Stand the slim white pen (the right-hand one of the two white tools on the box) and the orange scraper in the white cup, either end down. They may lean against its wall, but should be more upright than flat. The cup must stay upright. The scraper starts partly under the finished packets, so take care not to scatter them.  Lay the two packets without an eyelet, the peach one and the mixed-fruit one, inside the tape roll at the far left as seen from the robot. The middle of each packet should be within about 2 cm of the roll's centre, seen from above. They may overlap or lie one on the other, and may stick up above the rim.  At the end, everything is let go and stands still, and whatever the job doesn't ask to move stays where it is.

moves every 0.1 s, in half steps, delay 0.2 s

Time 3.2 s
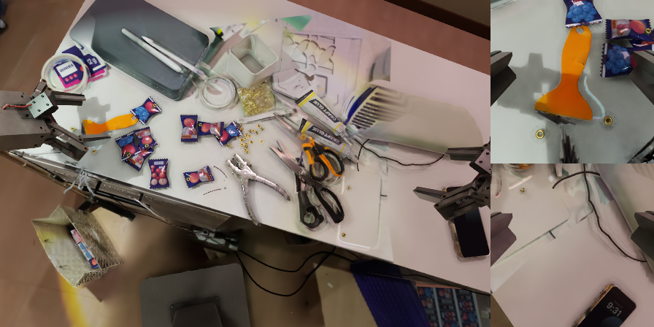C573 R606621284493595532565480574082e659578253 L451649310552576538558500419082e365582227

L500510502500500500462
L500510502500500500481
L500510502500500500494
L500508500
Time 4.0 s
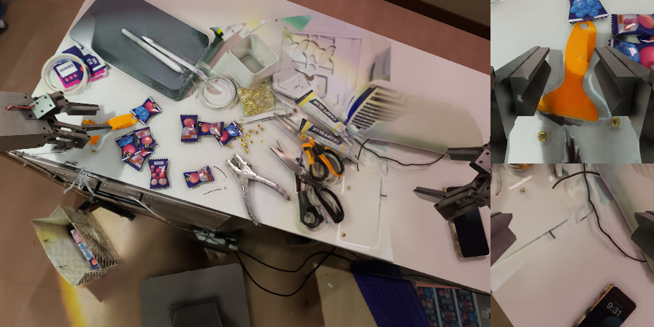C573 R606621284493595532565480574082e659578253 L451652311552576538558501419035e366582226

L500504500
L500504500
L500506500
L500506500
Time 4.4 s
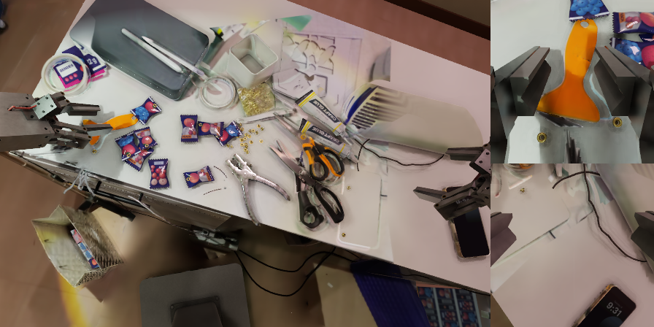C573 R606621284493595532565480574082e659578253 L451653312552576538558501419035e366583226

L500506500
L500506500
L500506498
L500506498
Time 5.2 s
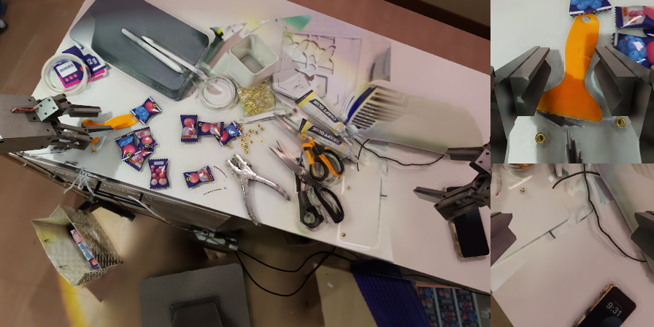C573 R606621284493595532565480574082e659578253 L451655312552576538558501419035e366583226

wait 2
L500504500
L500506500
L500506500
hold
L502502500
L502504498
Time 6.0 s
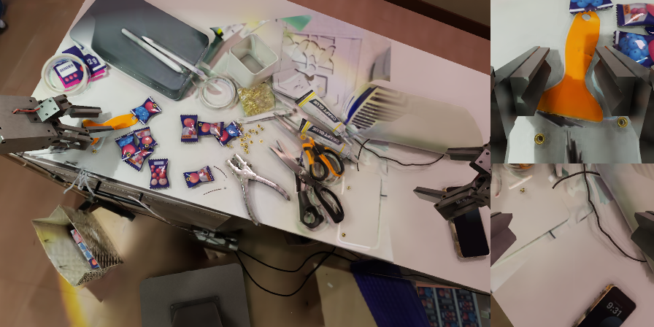C573 R606621284493595532565480574082e659578253 L451656312552576538558501419035e367584226

L500506498
L500504500
L500504500
L500504500
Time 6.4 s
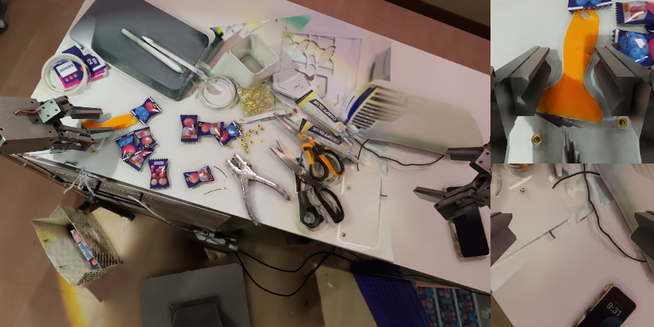C573 R606621284493595532565480574082e659578253 L451657312552576538558501419035e367584226

L500504500
L500504500
L500504500
L500504500
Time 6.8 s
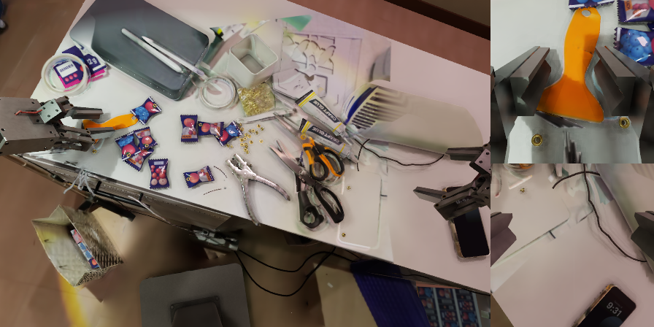C573 R606621284493595532565480574082e659578253 L451657312552576538558501419035e367584226

L500504500
L500504498
L500504500
L500504500
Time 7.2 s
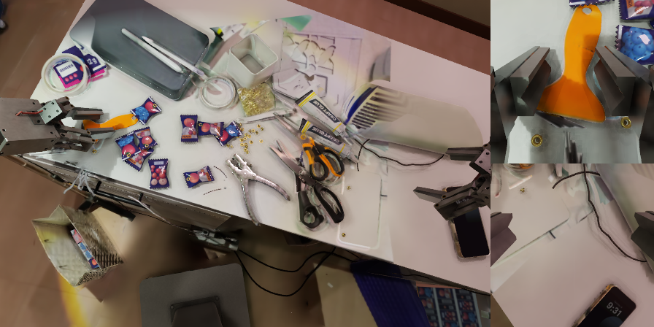C573 R606621284493595532565480574082e659578253 L451658312552576538558501419035e367585226

L500504500
L500506500
L500506500
L502504498
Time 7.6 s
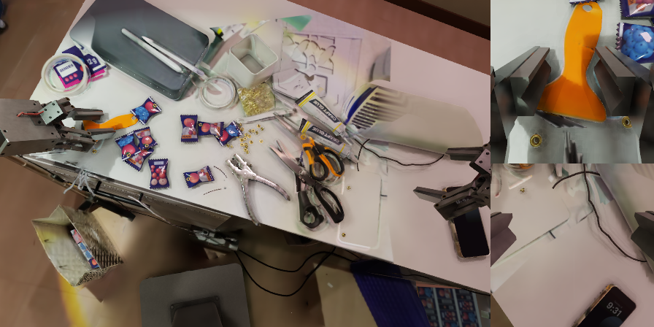C573 R606621284493595532565480574082e659578253 L451659312552576538558501419035e367585226

L500500500
hold
hold
hold
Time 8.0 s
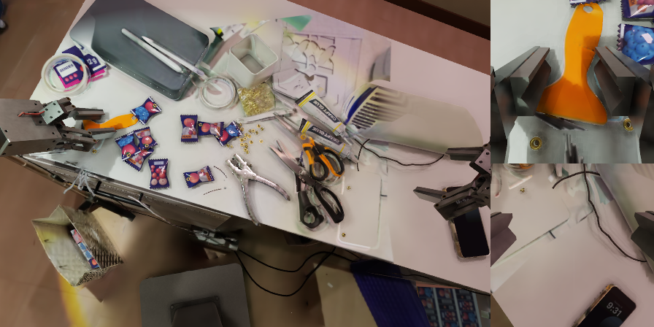C573 R606621284493595532565480574082e659578253 L451659312553576538558501419035e368585226

L500502500500500500476
L500502500500500500476
L500500500500500500484
L498502498500500500491
L498502498500500500491
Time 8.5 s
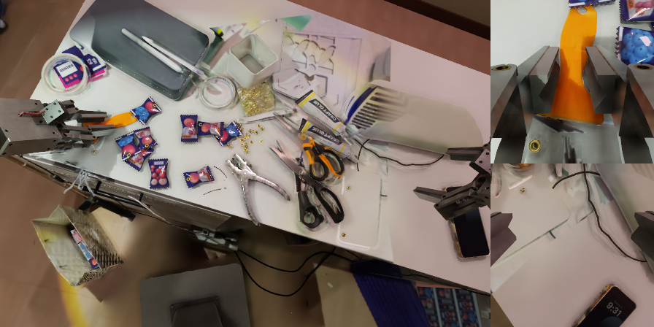C573 R606621284493595532565480574082e659578253 L451659312553576538558501419021e368585226

L500502498500500500491
L500496500
L498492498
L490492498
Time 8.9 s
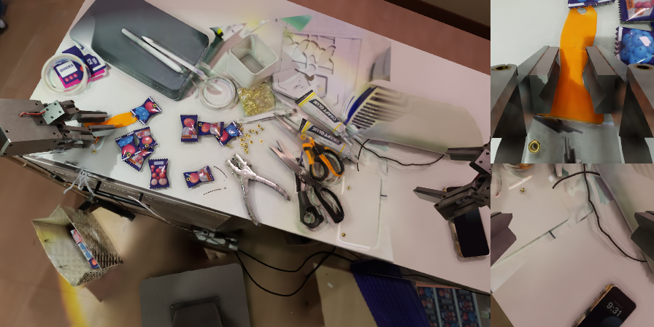C573 R606621284493595532565480574082e659578253 L452659312553576539558501418021e368585226

L484492499
L482492499
L480492499
L486482500
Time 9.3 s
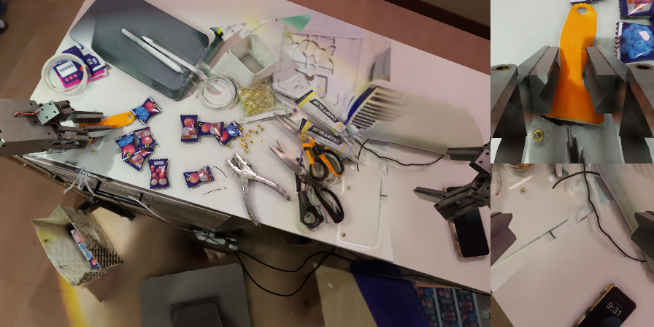C573 R606621284493595532565480574082e659578253 L449658311553576538558501418021e366584225

L492470501
L496444499
L498422502
L497448504
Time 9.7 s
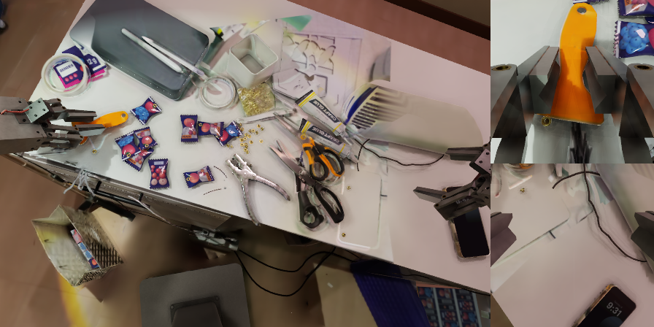C573 R606621284493595532565480574082e659578253 L447653310553576538558500418021e363583225

L497482504
L500498502
hold
hold
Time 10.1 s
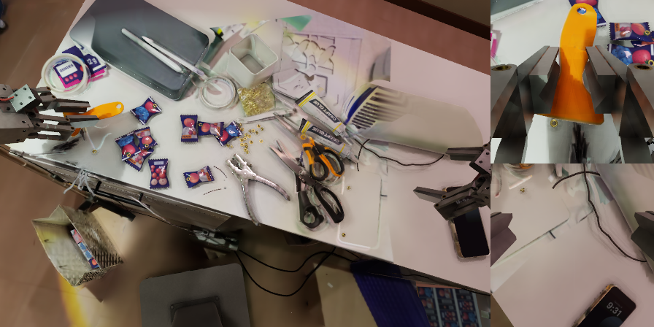C573 R606621284493595532565480574082e659578253 L447644311553576538558501418021e362580226

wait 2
L518498503501498496490e508504503
L565488509502496486490e527516507
L630474511505494472490e553530511
L686456502505492460490e576542508
L719434486502494450490e590550505
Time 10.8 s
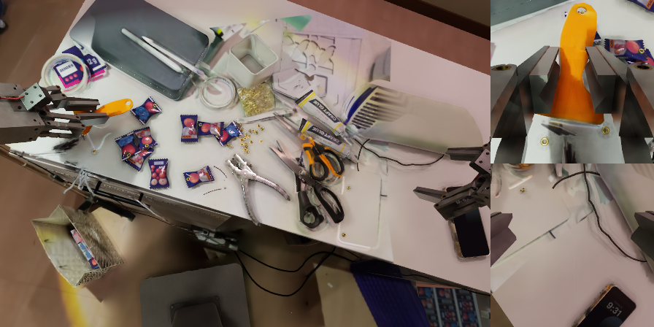C573 R606621284493595532565480574082e659578253 L456642313557572541560497420021e366582227

L733412463499498443490e600550498
L724398444496500440490e599546490
L696394433495504446490e589538486
L649406435495506457490e571528485
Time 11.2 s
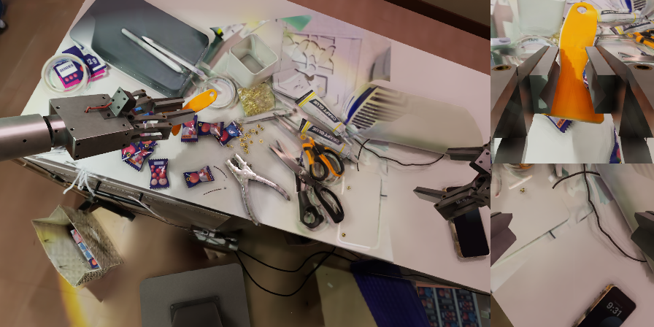C573 R606621284493595532565480574082e659578253 L499627309577546544559474424021e382591227

L591438454496504473490e544516489
L536476480500502490490e519506495
L509496493
hold
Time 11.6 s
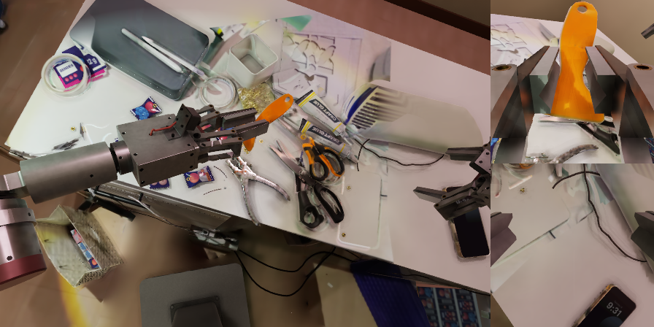C573 R606621284493595532565480574082e659578253 L524611299587526541549457424020e395596225

hold
hold
R491496507501502504500e493504503
R462488524502508514500e478514511
R428476543501514529500e456528521
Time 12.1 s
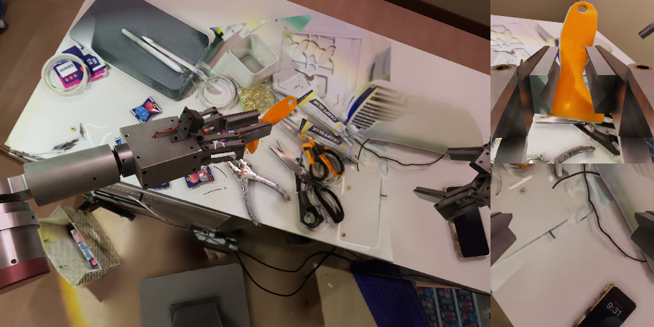C573 R605621284493595532565480573082e658579253 L525611299588525541548457424020e395596225

R397460560501522543500e435538528
R377452567495528552500e414546530
R365448569488532559500e394548531
R362450562480534562500e380548525
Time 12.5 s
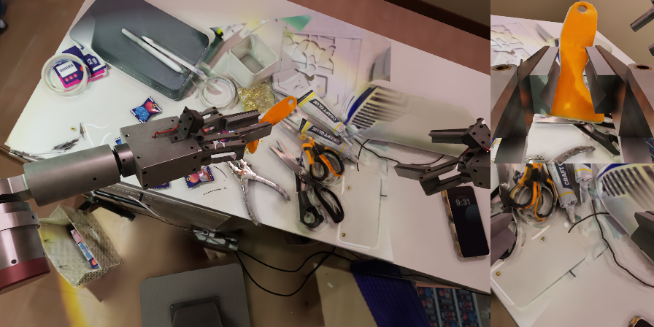C573 R590615293476591534577497564082e648584257 L525611299588525541548457424020e395596225

R364458553470534562500e371542517
R366472539460530558500e369536509
R369488521455526551500e370528499
R376500502452520543500e378518492
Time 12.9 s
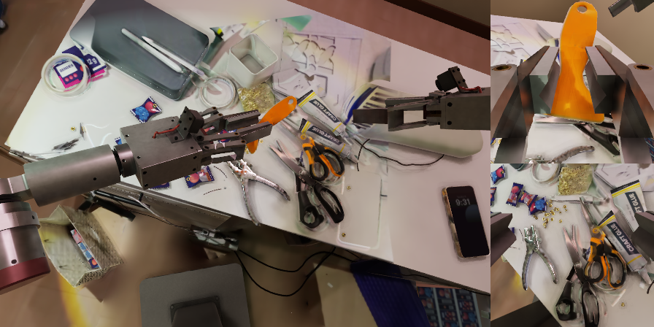C573 R564606306447580529583540539082e625593261 L525611299588525541548457424020e395596225

R387508487452514535500e391510486
R402512478457510525500e409504485
R425512475468504519500e432502485
R454508482480500511500e459500489
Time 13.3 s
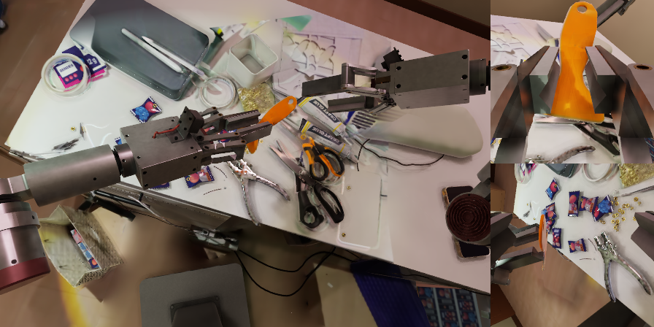C573 R541607307429570514571570508082e603597259 L525611299588525541548457424020e395596225

R479502490491500505500e482498497
R494498499
hold
hold
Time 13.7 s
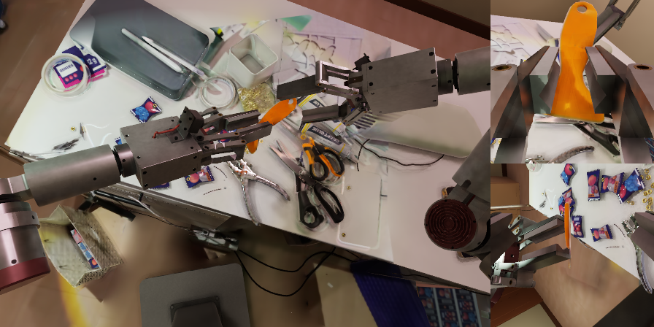C573 R532608304425566506566575498082e595597258 L525611299588525541548457424020e395596225

hold
R496498499500500500460
R492494501500500500460
R494496501500500500460
R498498500500500500460
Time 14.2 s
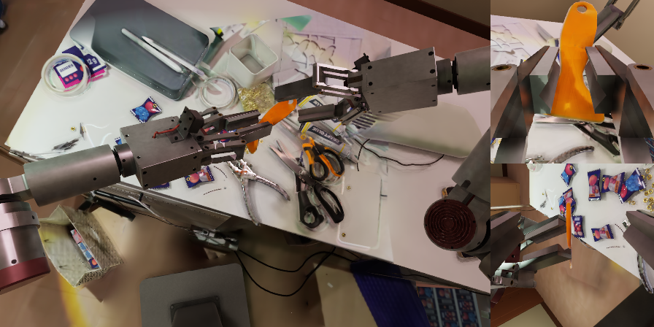C573 R532608304425566506566575498064e594597258 L525611299588525541548457424020e395596225

R500500500500500500460
R500500500500500500473
R500500500500500500492
hold
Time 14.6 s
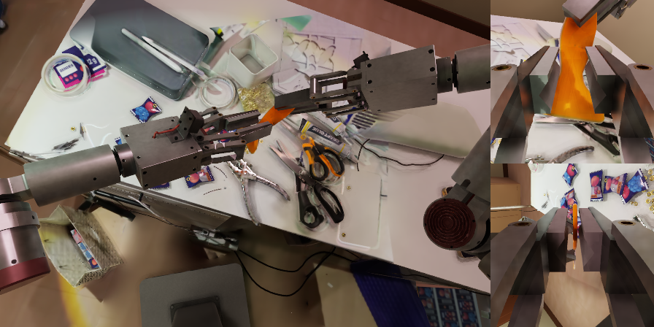C573 R532607305425566506566575498005e594596258 L525611299588525541548457424020e395596225

hold
L498500500500500500535
L498498500500500500535
L485488493500500500526
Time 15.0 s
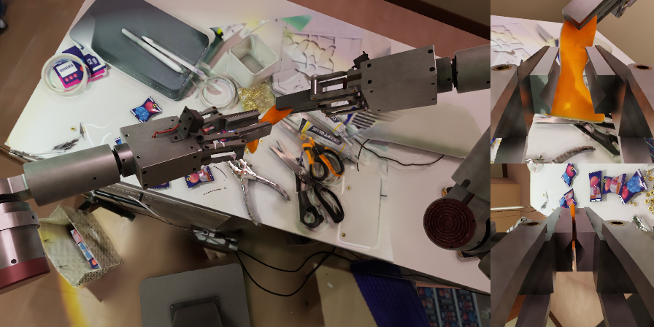C573 R532607305425566506566575498001e594596258 L525611299588525541548457424024e395596224

L470478487500500500508
L443462476
L424448469
L448470483
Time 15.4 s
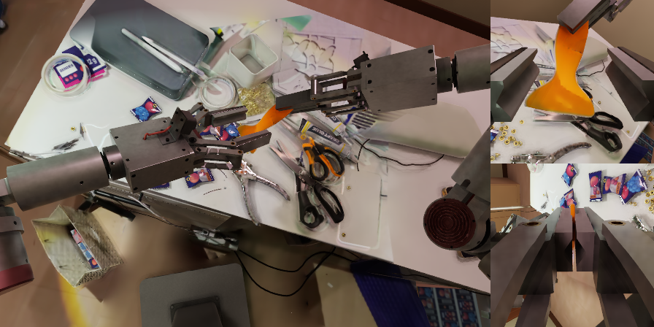C573 R532607305425566506566575498001e594596258 L521607296588525541548457423053e391597224

L480494497
hold
hold
hold
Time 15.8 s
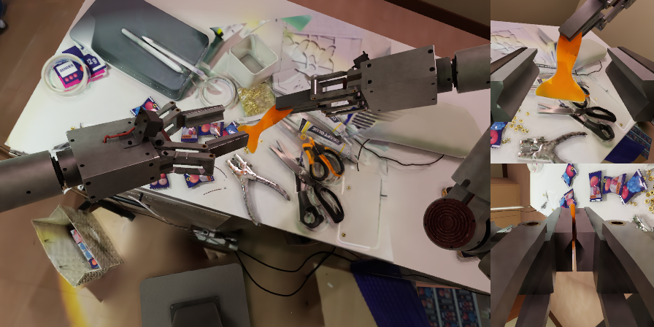C573 R532607305425566506566575498002e594596258 L513602293588525541548457424053e384597222

R495502507503500496499e497496504
R483512530512498488499e494488511
R471520562522498477499e490478521
R469528592532498467499e487468530
R477530618543496459499e486462534
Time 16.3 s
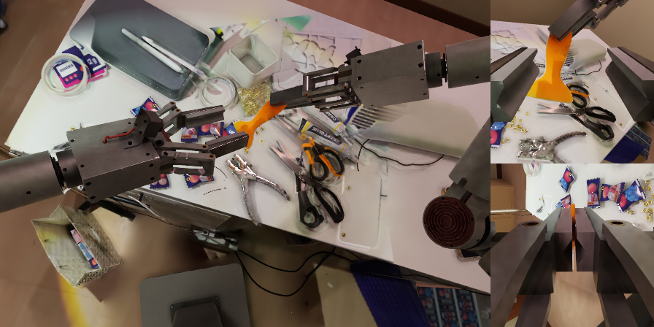C573 R529609309429570509570571502002e593595259 L513602293588525541548457424053e384597222

R492526634549498451499e488458537
R511514640551500450499e492456535
R527498632548498455499e495460532
R530490610538498464499e496468524
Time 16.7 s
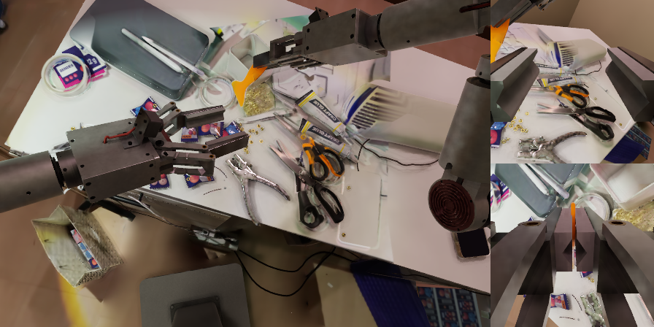C573 R525616333453582532588542522002e590588265 L513602293588525541548457424053e384597222

R523488571524500478499e497476516
R509492530510500491499e499488508
R503496507
hold
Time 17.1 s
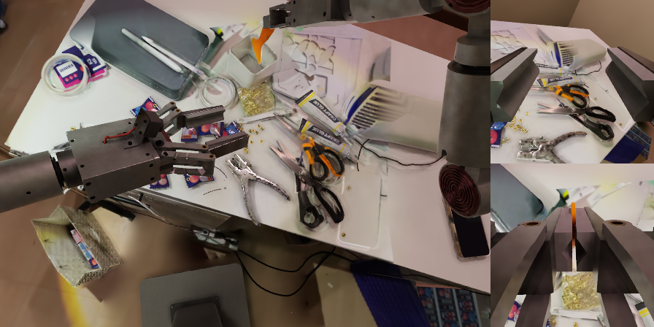C573 R530615351470581550594516530002e590583270 L513602293588525541548457424053e384597222

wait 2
R505506507
R508514513
R508516511
R505516507
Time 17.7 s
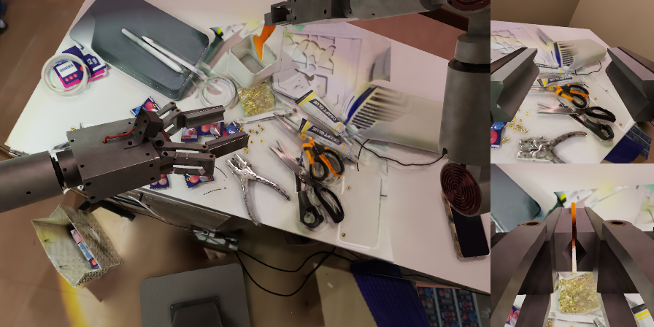C573 R531615353471581551594515530002e590583270 L513602293588525541548457424053e384597222

R502522502e488514486
R500528500e486518484
R497534495
R498532498
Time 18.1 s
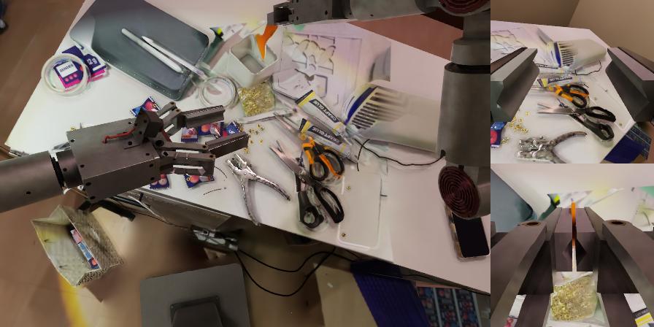C573 R532618355471581551594515530002e590584269 L513602293588525541548457424053e384597222

R500532500
R500532498
R500526498
R500526498e490512486
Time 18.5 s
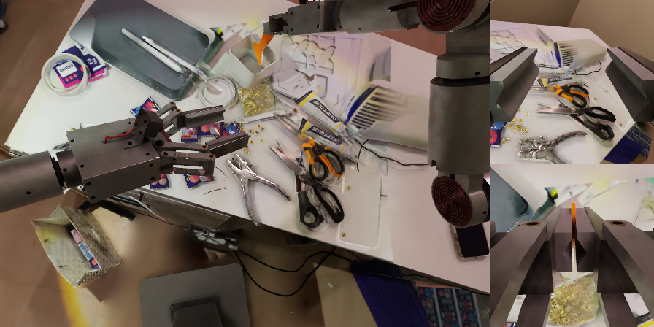C573 R532625355471581552594515530002e590587266 L513602293588525541548457424053e384597222

R500530500e488514484
R497534495
R498530498
R500528498
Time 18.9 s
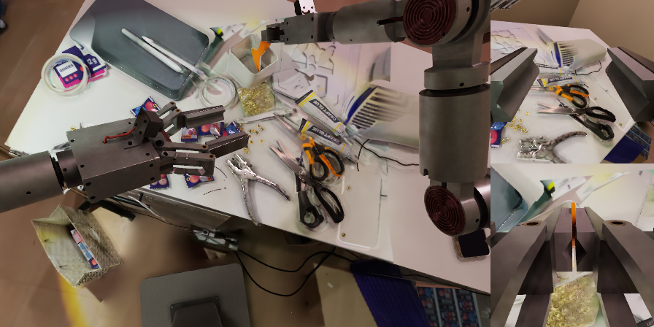C573 R532630355471581551594515530002e590590264 L513602293588525541548457424053e384597222

R500526498
R500520498
R500516500
R498508500500500500521
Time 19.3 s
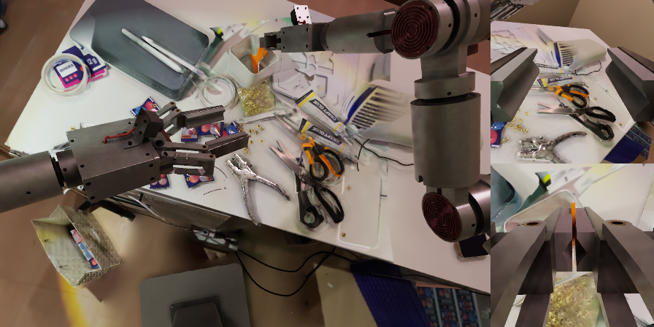C573 R532635355471581551594515530002e590592262 L513602293588525541548457424053e384597222

R498502498500500500521
R500500498500500500516
R500502500
hold
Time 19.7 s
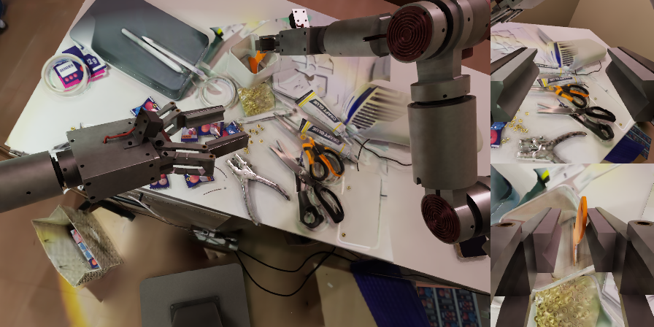C573 R532637355471581551594515530020e590593262 L513602293588525541548457424053e384597222

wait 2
R502488500500500500507
R504476501500500500507
R502448500500500500505
R500424500e477466518
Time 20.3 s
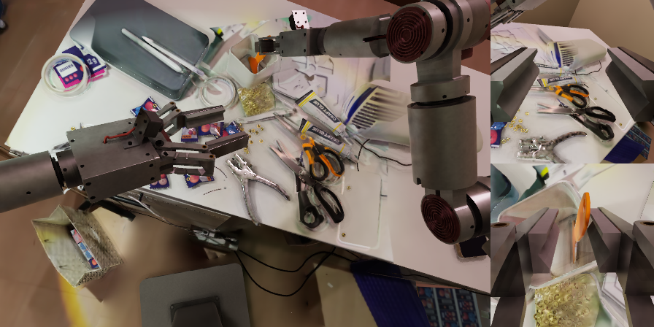C573 R532637354471581551594515530024e590592262 L513602293588525541548457424053e384597222

R471422493e459462514
R440436480
R454464484
R485486495
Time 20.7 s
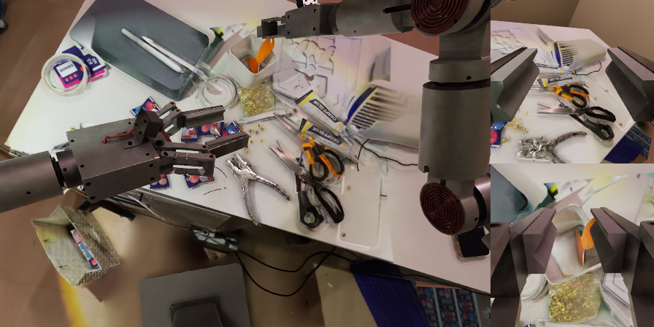C573 R529623353471581551594515529027e586587264 L513602293588525541548457424053e384597222

R500500500
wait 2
R496504499500498498500e498500500
R484514497502488498500e499504496
R469526493504478499500e500512490
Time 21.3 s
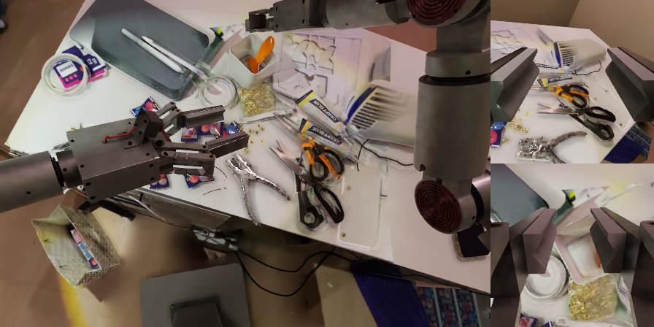C573 R525619352470581551594515530027e582585265 L513602293588525541548457424053e384597222

R456540485504470499500e500520486
R447548479506462499500e501524482
R443554478510460500500e502528478
R443556476512462500500e504530474
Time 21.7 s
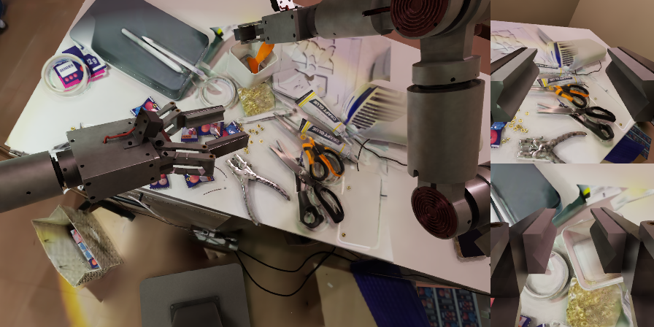C573 R518625351463579548587511548027e582588263 L513602293588525541548457424053e384597222

R446554473512462502500e502528474
R451550476512466502500e502526476
R459544479512474504500e504524476
R466536482512478504500e504520478
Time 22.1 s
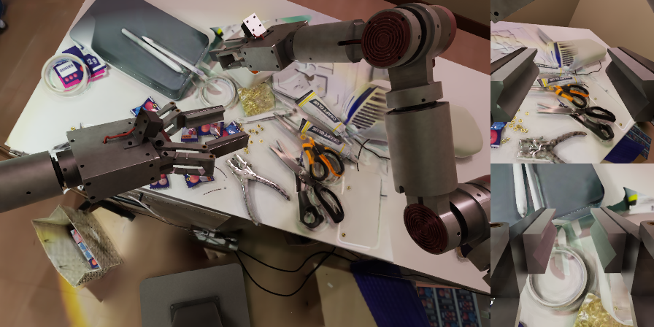C573 R507636346450575543569505572027e583593258 L513602293588525541548457424053e384597222

R478528484508484501500e503516484
R487518490504492501500e502508490
R494508497e501504496
hold
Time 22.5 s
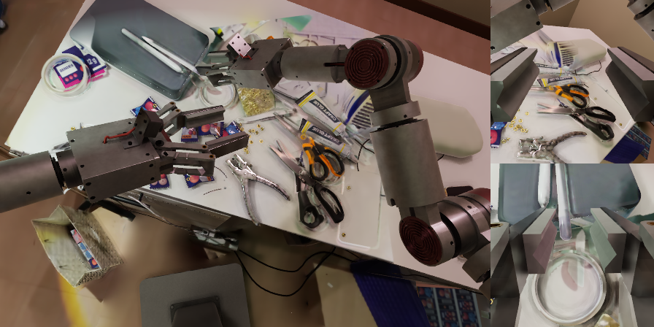C573 R501642343443571541558500582027e583597254 L513602293588525541548457424053e384597222

hold
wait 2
R491506503
R485514504
R481518503
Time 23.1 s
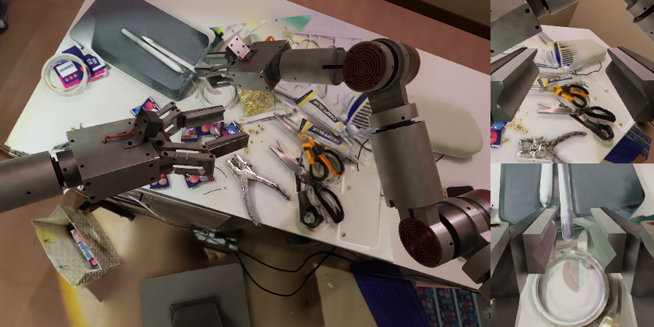C573 R500643343442571540557500582027e583597254 L513602293588525541548457424053e384597222

R481518503
R488516502
R496516501
R498516500
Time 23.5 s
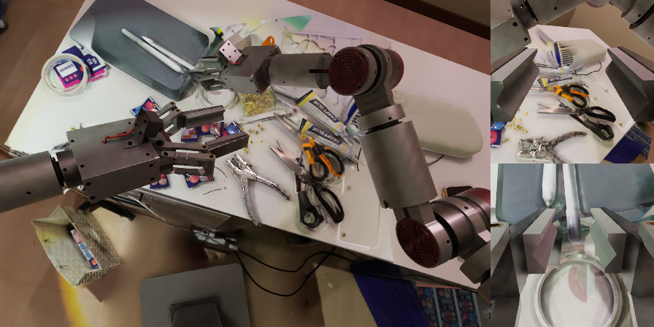C573 R497647343442571540557500582027e582597254 L513602293588525541548457424053e384597222

R500516500
R500510500
R500506500
R500504500500498500473
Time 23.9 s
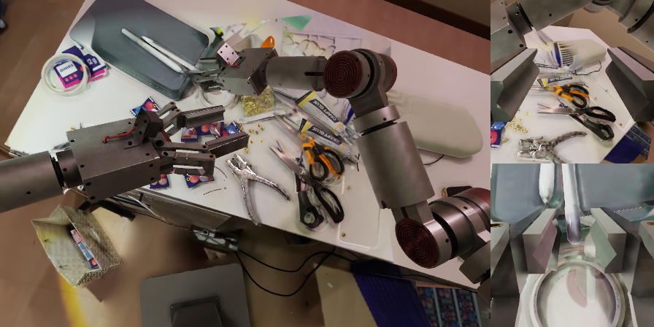C573 R496649344442571540557500582027e582596254 L513602293588525541548457424053e384597222

R500502500500498500473
R500498500500500500483
R500498500500500500491
R500500500500500500491
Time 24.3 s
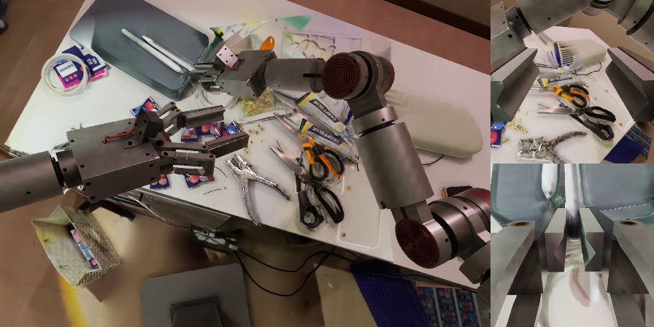C573 R496651343442571540556500583009e582597254 L513602293588525541548457424053e384597222

R500500500500500500491
R500492500
R500484500
R500446500
R500412500
R513398508493510507491
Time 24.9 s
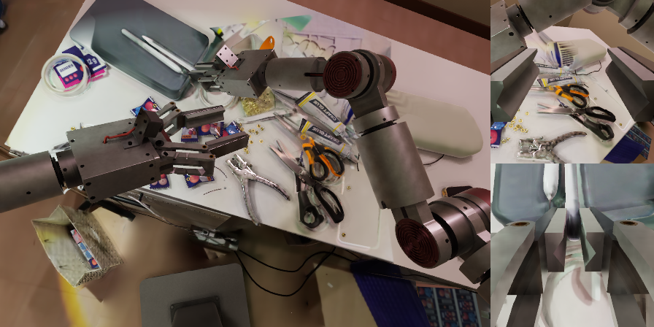C573 R496648342442571539556501583009e581596254 L513602293588525541548457424053e384597222

R526400512484522514491
R543404519484528510491
R555406521489528502491
R561406524492528501491
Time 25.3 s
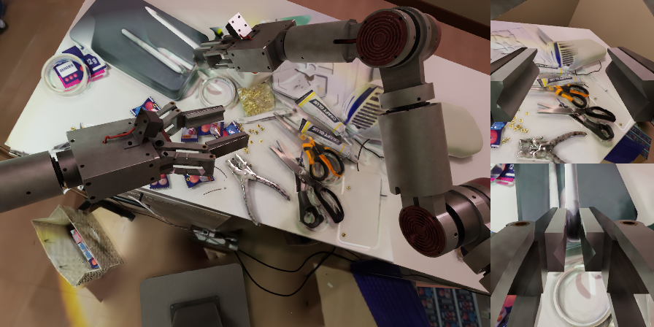C573 R500629344442571539565511575009e581592258 L513602293588525541548457424053e384597222

R561406524492530501491e482454525
R559404524492530501491e479446527
R555404521490528500491
R534440514477546518491
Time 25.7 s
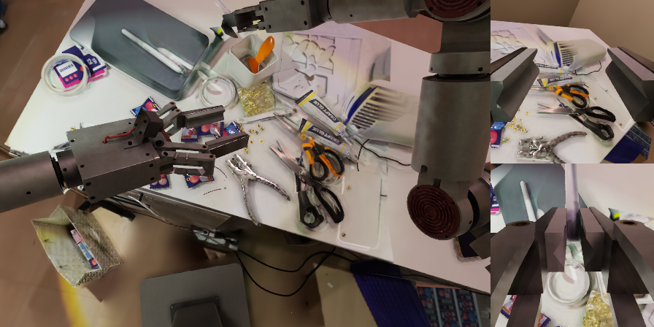C573 R513610349451574546580517558009e579584263 L513602293588525541548457424053e384597222

R511474508465566539491
R498500498460568544491
R496502497458566544491
R496502497458566544491
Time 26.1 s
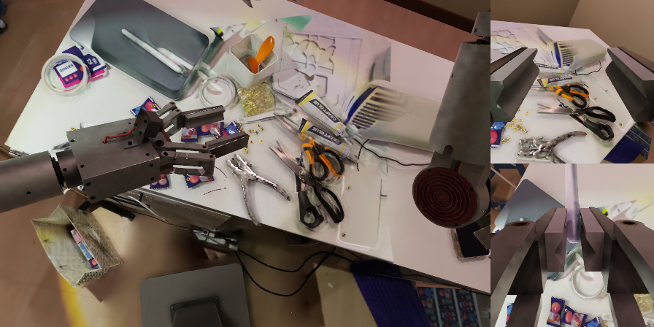C573 R519600351456575549590541517009e575577266 L513602293588525541548457424053e384597222

R496500497460568544491
R496500497460568544491
R494500497460566544491
R496500497460568544491
